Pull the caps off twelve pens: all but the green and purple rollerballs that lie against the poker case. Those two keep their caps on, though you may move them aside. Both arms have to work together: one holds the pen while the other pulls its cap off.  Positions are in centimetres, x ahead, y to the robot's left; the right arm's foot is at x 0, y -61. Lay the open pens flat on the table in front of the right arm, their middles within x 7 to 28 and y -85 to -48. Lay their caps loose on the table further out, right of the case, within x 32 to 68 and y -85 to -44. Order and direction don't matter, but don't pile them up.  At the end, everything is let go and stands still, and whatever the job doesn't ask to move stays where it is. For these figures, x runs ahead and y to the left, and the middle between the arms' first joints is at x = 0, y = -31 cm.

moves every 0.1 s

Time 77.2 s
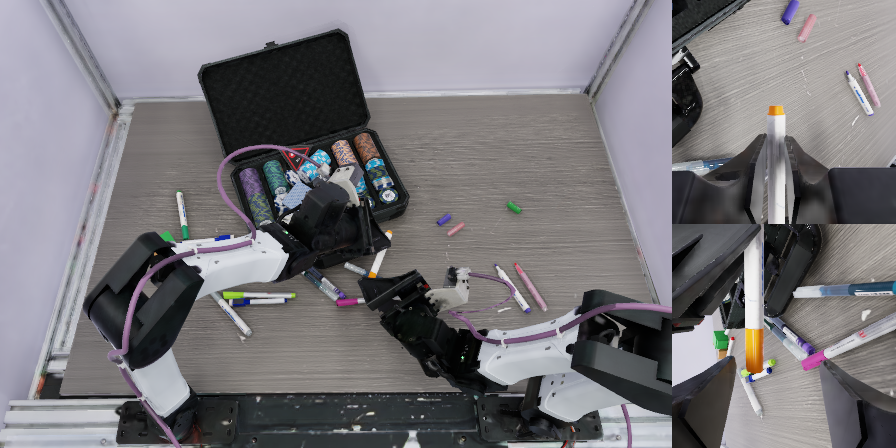C560 R510719344468536588546587481063 L516715367567555550573438471012

R493489507502500503500 L498504499
R494490506502499503500 L498504499
R495492506 L498503499
R495492505 L498504499
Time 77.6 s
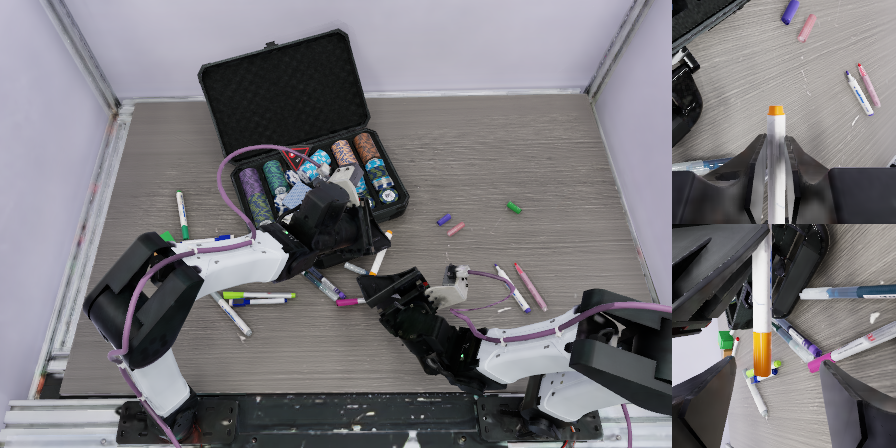C560 R510718345467535588545588482063 L516715367567555550573438471012

R496493504 L498504499
R496494502 L498504499
R498497501 L498503499
L498504499
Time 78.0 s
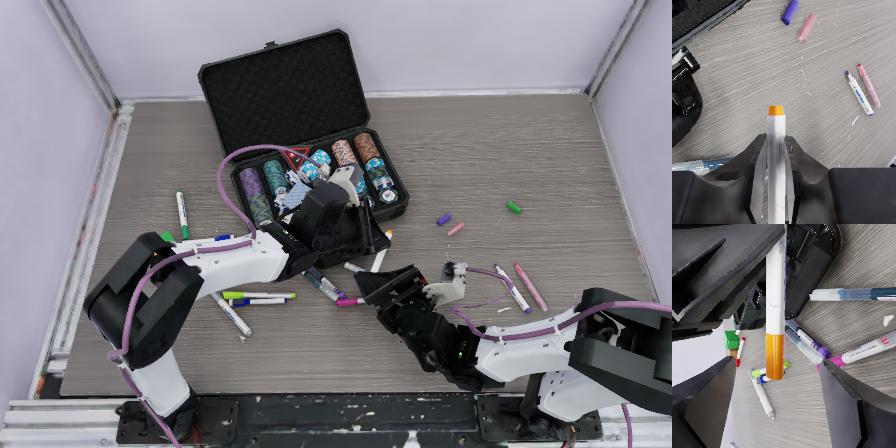C560 R508716345466533588544588483063 L516715367567555550573438471012

L498503499
L498503499
L498503499
L499503500
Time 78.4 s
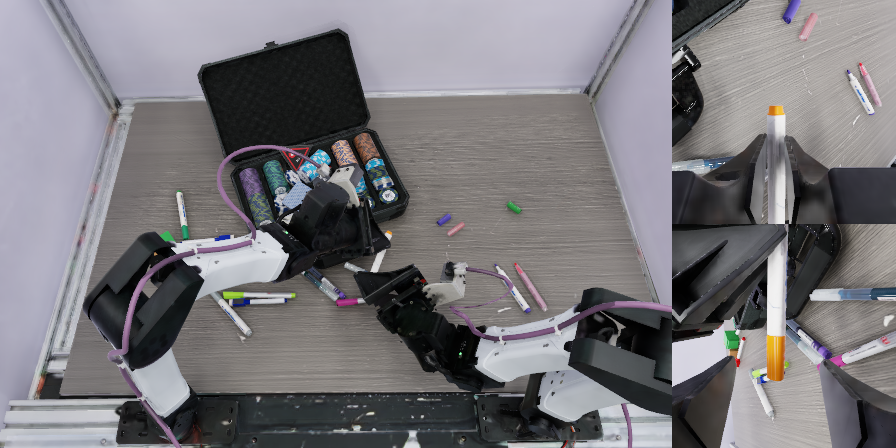C560 R508716345466533588544588483063 L516715366566556550573438471012

L499502500
hold
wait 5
R501500500500501500460
R501501500500501500460
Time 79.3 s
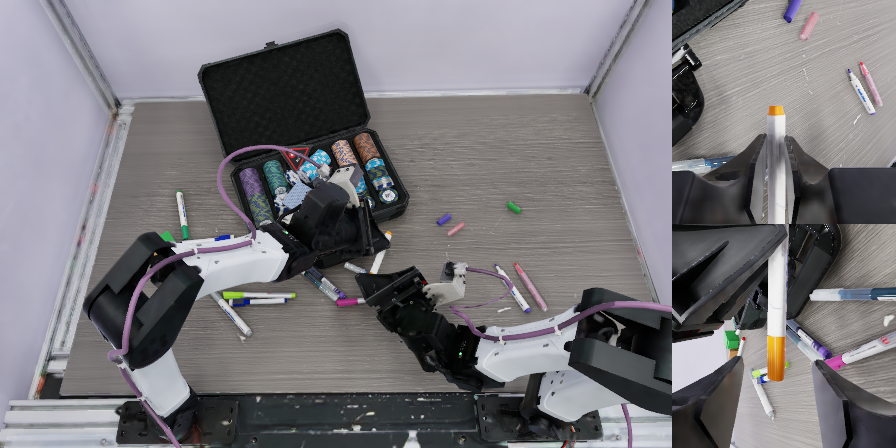C560 R508716345466533588544588483038 L516715366566556550573439471012

R501500500500501500460
R501501500500501500475
R501501501500501500479
R501501501500501499490
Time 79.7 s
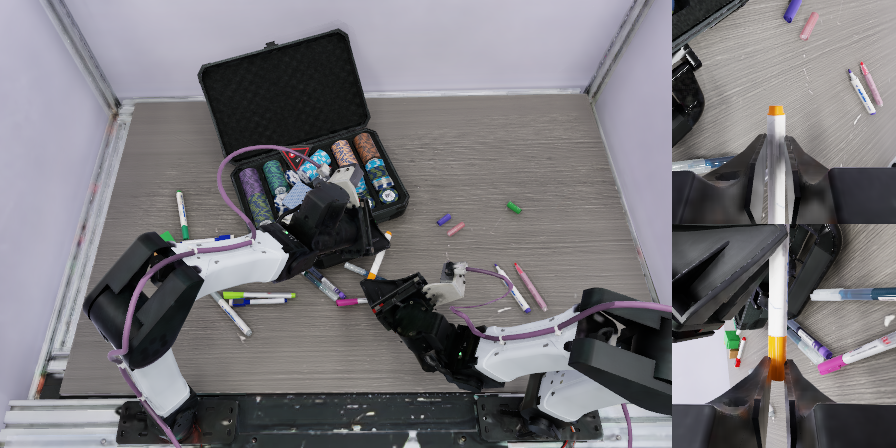C560 R508716345466533588544588483011 L516715366566556550574439471012

R502501501500501499490
R501501500500501500490
R499501498499499500490 L500498504502498499490
R496502495498497500490 L500494509503497498490
R493502491498495500490 L500490512505496498490
R490503487497494500490 L501487516506495497490
R485503479497492501490 L502483518508495496490
R481504471496490501490 L502480522509494495490
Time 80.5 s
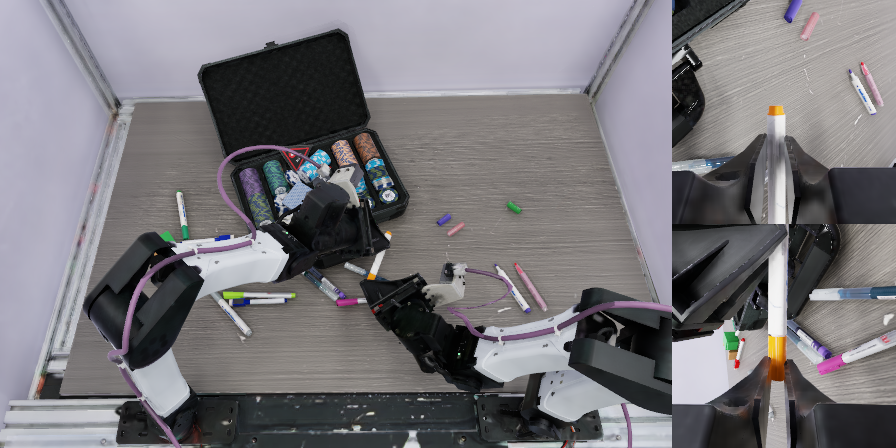C560 R508716345467533588544588483011 L516715366566556550574439471012

R477504464496489502490 L501477525510493495490
R474504459495487502490 L500474529511491494490
R480503466495491502490 L502474525510493493490
R487504474496495501490 L503475522509494494490
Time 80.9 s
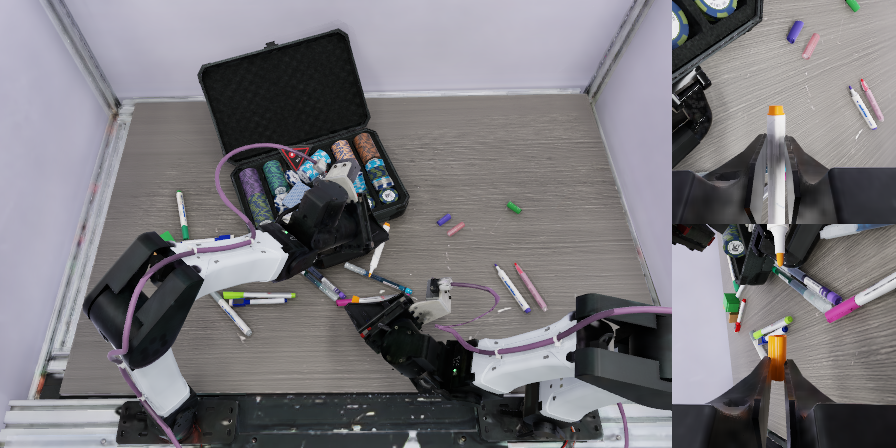C560 R501717333456536582544589485011 L515713370564553556575440471012

R507504482497498499490 L503478519507496494490
R525504487498499498490 L503480516506496495490
R541504496498499495490 L508482513506501497490
R552506501498499492490 L513485509506504499490
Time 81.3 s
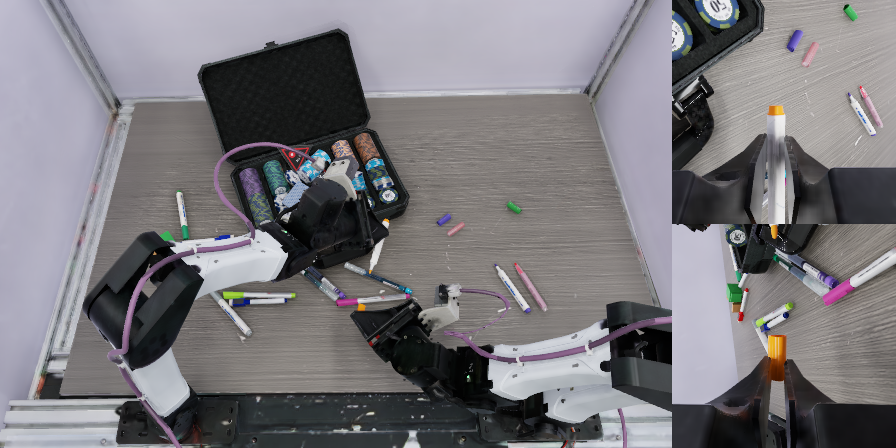C560 R504715330454536581542589485011 L515713371563551558575440471012

R547512503497498490490 L516486508506507500490
R545519507496495485490 L520491504506510502490
R543526508495492480490 L522497499504513505490
R544528511494490478490 L524501495504516506490
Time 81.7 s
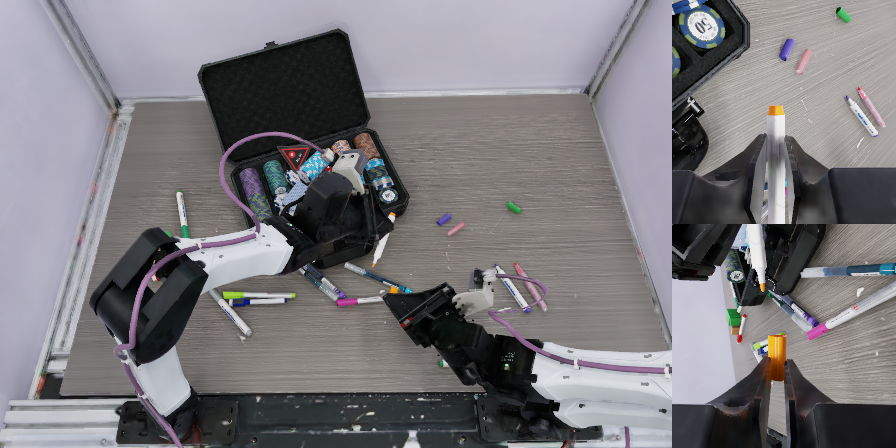C560 R519712338460537584544588482011 L519711373566550556574444463012

R532527503494489481490 L522500494503514505490
R528529501493487480490 L522501492503515505490
R525529502493485480490 L523502492503515506490
R530527510493486479490 L526501492504517507490
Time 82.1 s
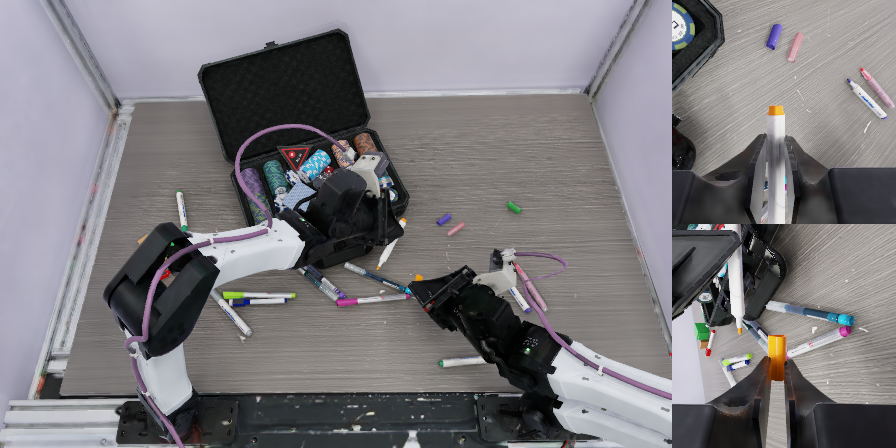C560 R529714343464545582555581480011 L523712372568553550573449454012

R521517506495487485490 L522500493503514505490
R514509506496484486490 L521501492503515505490
R513504510497483487490 L520502491503515506490
R521503518497485486490 L524503491504517506490
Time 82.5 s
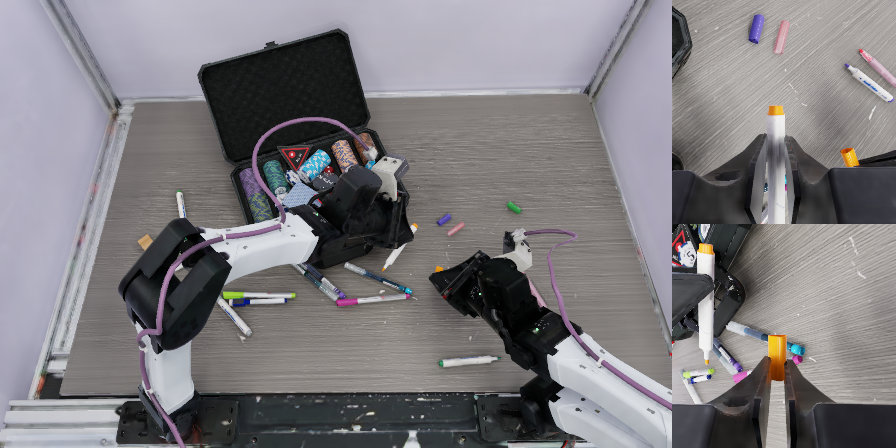C560 R541719351471555578569569477011 L529714370571557542569456443012

R517503514498486489490 L522501491504514505490
R513502513499484489490 L521502491504514505490
R514501515499484489490 L520502491504514505490
R520499522500485487490 L523502492505516505490
